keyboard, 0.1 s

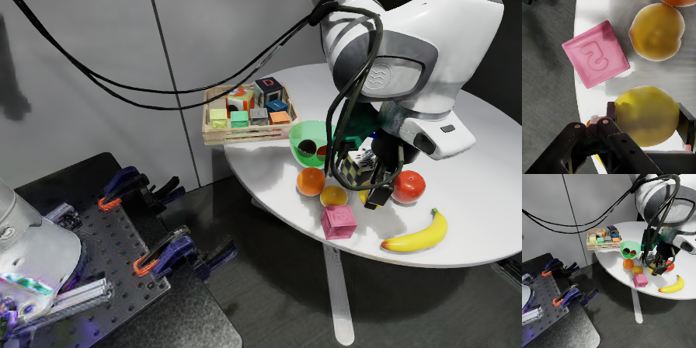R 228 401 339, 0 100 0, 39 0 92, 57. Camera 493, 0 71 70, 100 0 0

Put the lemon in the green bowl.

> a2 r2 w6 q4 x41
